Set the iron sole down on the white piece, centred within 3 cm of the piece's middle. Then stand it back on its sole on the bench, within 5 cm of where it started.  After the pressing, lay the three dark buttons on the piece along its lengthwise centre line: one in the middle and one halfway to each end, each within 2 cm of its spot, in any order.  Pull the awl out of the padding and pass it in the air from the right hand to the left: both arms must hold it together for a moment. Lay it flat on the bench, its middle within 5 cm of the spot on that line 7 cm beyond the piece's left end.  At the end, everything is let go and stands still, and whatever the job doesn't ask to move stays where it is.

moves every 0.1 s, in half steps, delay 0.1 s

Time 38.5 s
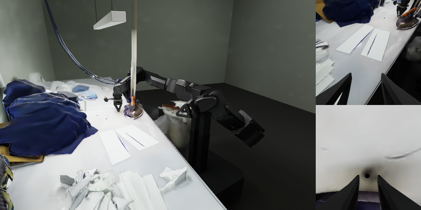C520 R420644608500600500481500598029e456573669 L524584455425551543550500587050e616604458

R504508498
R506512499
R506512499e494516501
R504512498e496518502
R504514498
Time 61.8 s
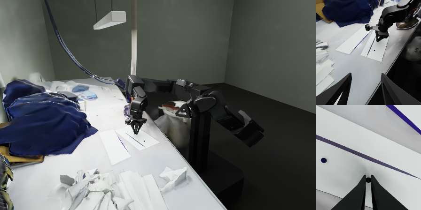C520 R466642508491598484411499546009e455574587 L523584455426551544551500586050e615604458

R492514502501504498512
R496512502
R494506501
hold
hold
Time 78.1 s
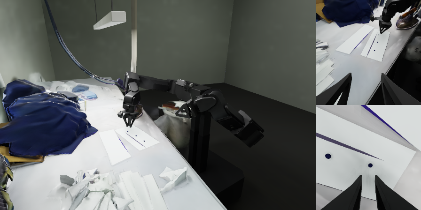C520 R453638524492599486412499548021e449571604 L523584455426551544550500586050e615604458

R498482496
R497484498
R498486499
R498490499
R498496499
hold
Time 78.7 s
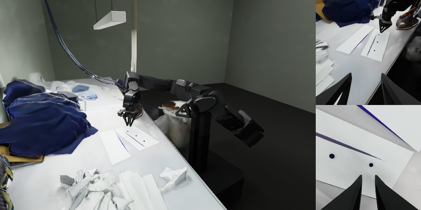C520 R453636524492599485412500548021e449570606 L523584455426551544550500586050e615604458

hold
R481492514496502502505
R465486527492504504505
R450478543491506506510
R448474545490504508508
R450474543489504509510
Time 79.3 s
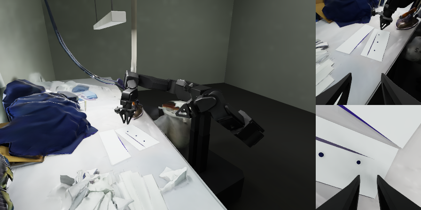C520 R444632531488597479414500551032e448570616 L523584455426551543550500586050e615604458

R450478546489504509507
R450478546489504509510
R450476546489504509508
R448476545489504509505
R448476545489504509500
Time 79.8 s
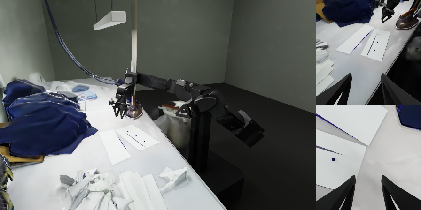C520 R433627541481594471416500554043e447569630 L523584455426551543550500586050e615604458

R448476545489504509500
R448476545490504508500e501518560
R448476545490506508500e502520559
R447482544488506507500
R445492547491506506500
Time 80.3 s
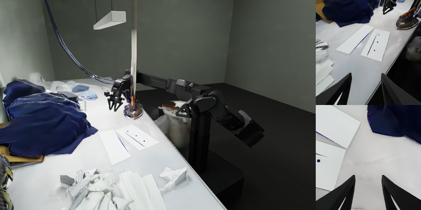C520 R421619551473588462417498555043e448571645 L523584455426551543550500586050e615604458

R441490549491508506500
R435486551490510508500
R435484551488510507500
R435484551488510507500
R432482551490510508500
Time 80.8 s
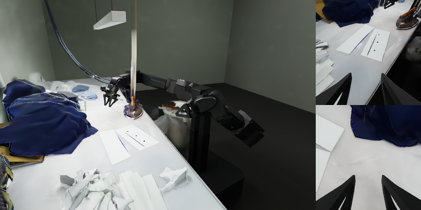C520 R409614561466582454419499558043e450574657 L523584455426551543550500586050e615604458

R434484552491510506500e506526538
R433482554490510508500e507528536
R434492552488510504500
R434498557491512503500
R432498556491512506500
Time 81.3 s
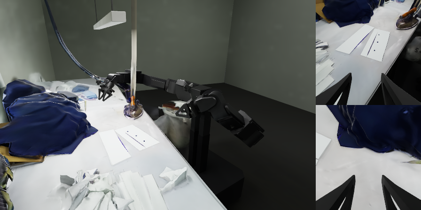C520 R396607572459575448421500561043e452578665 L523584455426551543550500586050e615604458

R432500556491510506500
R432508558491510503500
R431512560491512503500
R453518546496510502500
R459522540497510501500
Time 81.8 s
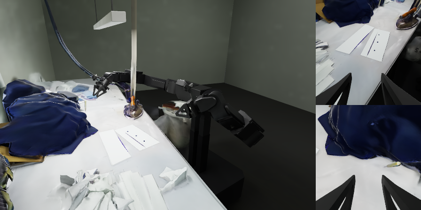C520 R383604582452567443424501565043e454580670 L523584455426551543550500586050e615604458

R462522532496506502500
R458526537497508501500e497526508
R464526536498508499500e497524508
R472526527497506498500
R475524524
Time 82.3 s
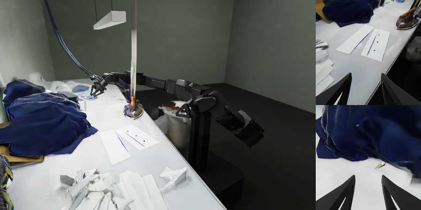C520 R378606586449562441425501566043e455583672 L523584455426551543550500586050e615604458

R476524525500506500500
R477528523500506500500
R480528523
R480528523501506498500
R480526523500506500500
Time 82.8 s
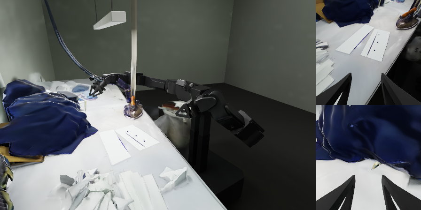C520 R375606588447560440426502567043e455584673 L523584455426551543550500586050e615604458

R486526517
R487522516
R489518512
R491518511
R491518511
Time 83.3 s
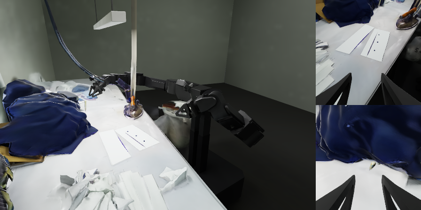C520 R374607589447559440426502568043e455584673 L523584455426551543550500586050e615604458

R491518511
R494516508
R497510505
R499504502
hold
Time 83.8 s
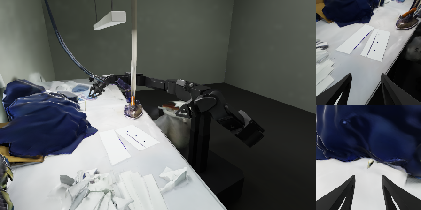C520 R373610591446561441427502568043e454585673 L523584455426551543550500586050e615604458

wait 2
R490512493497500498500
R481524485495500497500
R473536480493502496500
R475536462492498494500 Le514472504
R476536460493498496500 Le517466504
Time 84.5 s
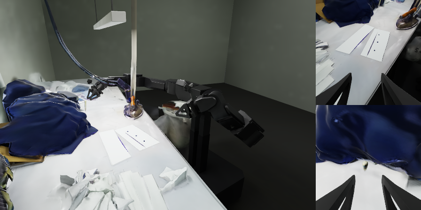C520 R368615588447559439427505569043e452587669 L522584456425550545551500586050e616603458

R473532465495500497500 L506498494
R476526467 L502496497
R478522468
R489512476 Le509478504
R498506489 Le508480503
